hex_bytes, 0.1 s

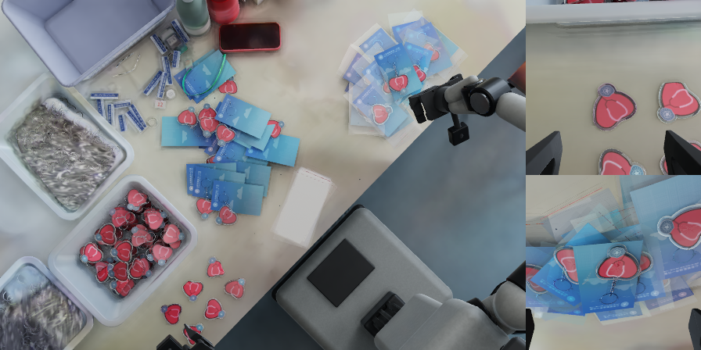R 407 1374 291, -12 96 24, -90 -1 -43, 88. L -196 1398 -282, -47 73 49, 73 0 69, 60. Camera 1536, 0 100 7, 100 0 0

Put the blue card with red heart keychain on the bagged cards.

800800800800800800000800800800800800800539
